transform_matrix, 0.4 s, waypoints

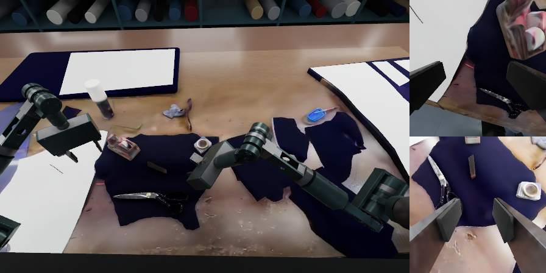R 439 43 139, 29 49 -82, 86 -51 -1, 43. L 499 439 147, 1 0 -100, 54 -84 0, 80. Base. Head 0 52. Camera 111 1 748, 62 1 -79, 1 -100 0
right matrix: 0.423 0.860 0.287 0.439 0.705 -0.511 0.492 0.043 0.570 -0.006 -0.822 0.139; gripper: 0.043
left matrix: 0.845 0.535 0.010 0.499 0.535 -0.845 0.003 0.439 0.010 0.003 -1.000 0.147; gripper: 0.080
base: 0.000 0.000 0.000
head: 0.008 0.906

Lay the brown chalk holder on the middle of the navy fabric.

right matrix: 0.431 0.854 0.292 0.431 0.707 -0.520 0.478 0.021 0.560 0.001 -0.828 0.138; gripper: 0.041
left matrix: 0.844 0.536 0.010 0.499 0.536 -0.844 0.004 0.439 0.011 0.002 -1.000 0.147
base: 0.000 0.000 -0.001
